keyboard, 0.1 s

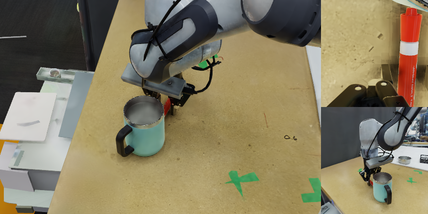R 9 844 783, 0 100 -1, -91 0 42, 38. Camera 860, 0 73 68, 100 0 0

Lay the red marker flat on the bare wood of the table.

> x1
